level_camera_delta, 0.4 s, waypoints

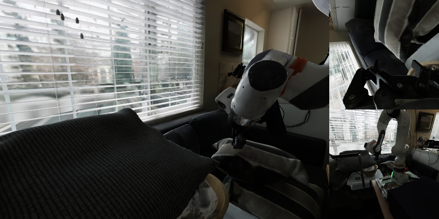R 259 219 586, 16 65 75, -13 76 -63, 87. Camera 376, 0 20 98, 100 2 0

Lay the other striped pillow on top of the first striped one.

R498500501500500500499
